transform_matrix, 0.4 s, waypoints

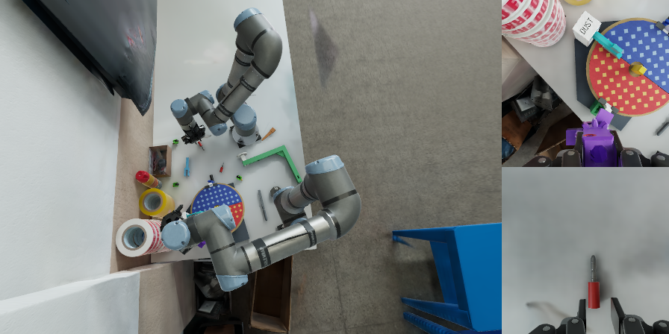R 264 -357 50, -2 16 -99, 99 16 0, 27. L 392 147 391, -1 -1 -100, -87 -49 1, 27. Camera 219 244 1429, -11 -24 -96, -91 42 0
right matrix: -0.156 0.987 -0.024 0.264 0.975 0.158 0.158 -0.357 0.160 0.002 -0.987 0.050; gripper: 0.027
left matrix: 0.494 -0.869 -0.010 0.392 -0.869 -0.494 -0.005 0.147 -0.001 0.012 -1.000 0.391; gripper: 0.027

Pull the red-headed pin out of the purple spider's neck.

right matrix: -0.157 0.987 -0.022 0.264 0.975 0.158 0.159 -0.360 0.161 0.003 -0.987 0.070
left matrix: 0.495 -0.869 -0.011 0.392 -0.869 -0.495 -0.004 0.148 -0.002 0.012 -1.000 0.391; gripper: 0.000
